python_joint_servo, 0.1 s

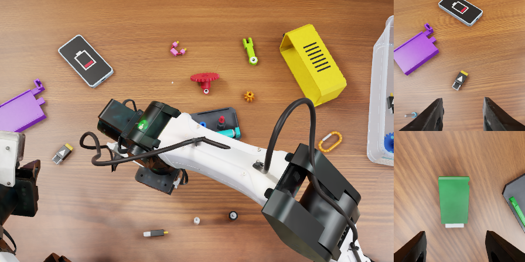R joints 57 120 92 -63 1 -10, 213 79 66, 0 -1 -100, 91 -41 0, 48. L joints 43 41 39 -56 33 41, 198 309 184, 70 -9 -71, -13 -99 0, 31. Camera 19 35 906, 31 -2 -95, -1 -100 1
right.servo_j([1.001, 2.091, 1.609, -1.099, 0.012, -0.168])
right.gripper.move(0.048)
left.servo_j([0.749, 0.712, 0.688, -0.977, 0.582, 0.715])
left.gripper.move(0.031)

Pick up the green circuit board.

left.servo_j([0.749, 0.712, 0.688, -0.978, 0.580, 0.714])
